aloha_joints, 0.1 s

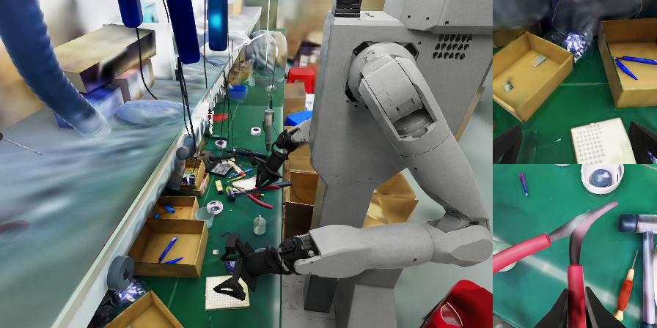R joints 10 -37 44 130 -58 -50 -47, 311 -25 110, 47 30 -83, 45 -89 -7, 14. L joints -39 9 28 -126 15 32 18, 360 427 174, 87 1 -50, 1 -100 0, 89. Camera 228 883 840, 12 -82 -56, -99 -15 0
[-0.689, 0.165, 0.482, -2.208, 0.256, 0.550, 0.322, 0.99, 0.183, -0.638, 0.776, 2.266, -1.017, -0.871, -0.828, 0.16]

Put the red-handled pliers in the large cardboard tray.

[-0.689, 0.165, 0.482, -2.208, 0.256, 0.550, 0.322, 1.00, 0.103, -0.597, 0.812, 2.242, -1.024, -0.873, -0.842, 0.00]
